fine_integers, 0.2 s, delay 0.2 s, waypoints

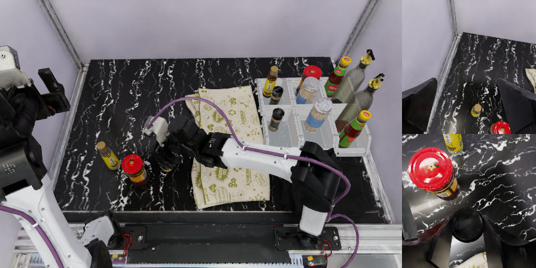R 226 151 151, 28 78 -56, 94 -35 -1, 41. L 230 380 462, 96 21 -20, 22 -98 1, 86. Camera -177 6 953, 51 2 -86, 0 -100 -2
22590,15109,15088,-19507,-13529,-10364,4056,22968,38002,46238,-23218,-2596,-18949,8640

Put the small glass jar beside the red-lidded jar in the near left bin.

22608,14768,17491,-19069,-13317,-10929,0,23022,37969,46192,-23233,-2710,-18808,8640
